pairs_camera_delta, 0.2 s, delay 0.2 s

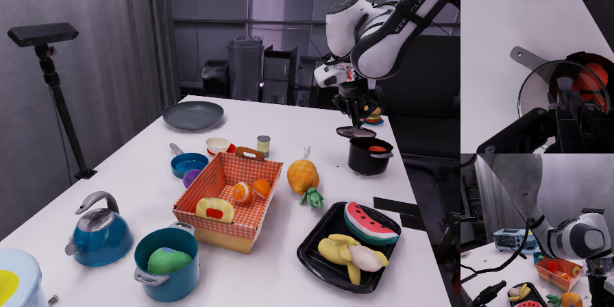R 368 -90 890, 36 68 64, 68 28 -68, 10. Camera 511, 0 -87 -50

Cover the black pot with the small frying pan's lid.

position x=+44 y=+14 z=-11 rotation rx=+1.5 ry=+5.0 rz=+1.9 grip=-10
